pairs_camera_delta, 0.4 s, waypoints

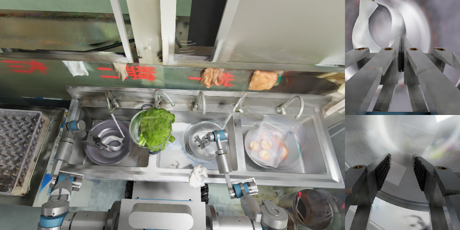R 186 211 1482, -9 24 97, 53 83 -16, 34. L -489 232 1446, 31 46 83, -2 88 -48, 0. Camera 1277, 2 -42 -91

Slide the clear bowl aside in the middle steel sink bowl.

R: position x=-15 y=+8 z=+15 rotation rx=+0.0 ry=-0.2 rz=+0.2 grip=+2
